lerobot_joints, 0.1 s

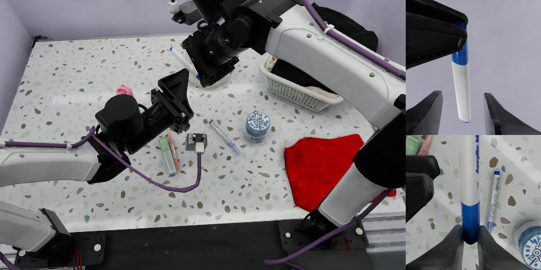R joints 41 94 96 -56 0 0, 301 -47 241, 45 38 -81, 65 -76 0, 12. L joints -50 83 31 51 -1 104, 304 -1 237, 65 -76 -1, 16 16 -97, 30. Camera -136 -21 718, 52 -2 -85, -6 -100 -1
{"right_j1.pos": 40.6, "right_j2.pos": 93.7, "right_j3.pos": 96.4, "right_j4.pos": -56.3, "right_j5.pos": 0.3, "right_j6.pos": -0.1, "right_grip.pos": 14, "left_j1.pos": -50.0, "left_j2.pos": 82.7, "left_j3.pos": 30.8, "left_j4.pos": 51.3, "left_j5.pos": -0.5, "left_j6.pos": 103.6, "left_grip.pos": 35}

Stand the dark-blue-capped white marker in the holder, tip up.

{"right_j1.pos": 40.6, "right_j2.pos": 93.7, "right_j3.pos": 96.4, "right_j4.pos": -56.3, "right_j5.pos": 0.3, "right_j6.pos": -0.1, "right_grip.pos": 0, "left_j1.pos": -50.0, "left_j2.pos": 82.8, "left_j3.pos": 30.8, "left_j4.pos": 51.4, "left_j5.pos": -0.5, "left_j6.pos": 103.4, "left_grip.pos": 36}
